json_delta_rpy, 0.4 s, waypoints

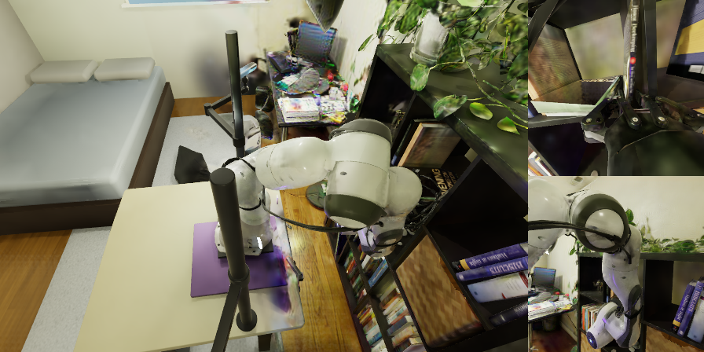R 633 -34 376, 100 6 0, 6 -98 -18, 33. Camera -35 -528 1156, 8 69 -72, 99 -12 0

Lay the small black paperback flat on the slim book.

{"arm": {"position": {"x": -1.9, "y": 0.4, "z": 2.8}, "rotation": {"roll": -0.2, "pitch": 0.0, "yaw": 0.3}}}
